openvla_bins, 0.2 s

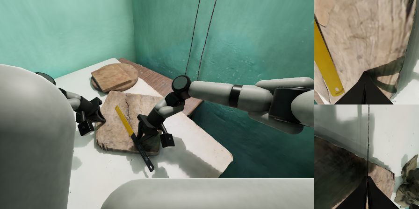R -66 130 562, -58 77 27, -62 -20 -76, 1. L -220 64 637, 44 52 73, -85 49 17, 0. Base. Camera 546, 0 -69 -72

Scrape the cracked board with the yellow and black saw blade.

128 126 129 129 112 111 0 128 128 128 128 128 128 0 128 128 128
